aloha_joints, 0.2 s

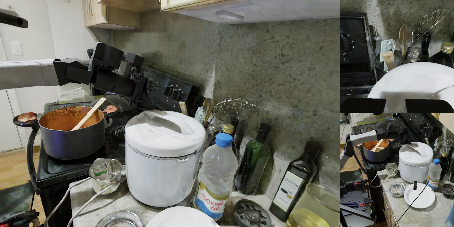R joints -7 128 134 -25 0 0, 631 -73 230, 94 -11 -32, -12 -99 0, 0. Camera 371 -536 433, 55 74 -38, 82 -56 10
[-0.116, 2.226, 2.334, -0.437, 0.002, 0.001, 0.00]

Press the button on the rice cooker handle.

[-0.116, 2.230, 2.345, -0.479, 0.002, 0.001, 0.00]
